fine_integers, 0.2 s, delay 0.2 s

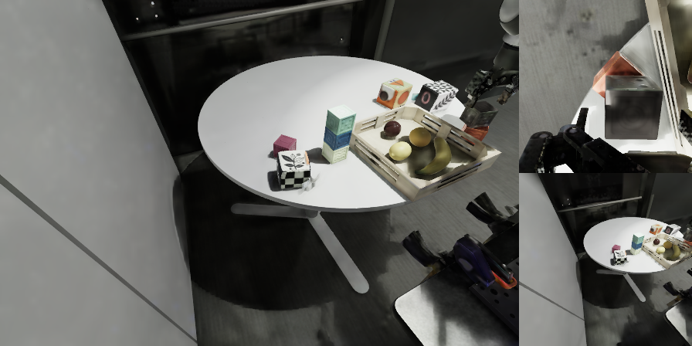R 470 -293 113, 1 0 -100, 33 94 0, 86. Camera 141 525 527, 66 -25 -71, -41 -91 -7
46957,-29284,11271,5222,30923,41,8632

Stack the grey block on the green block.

47020,-29293,9648,5204,30915,81,8677
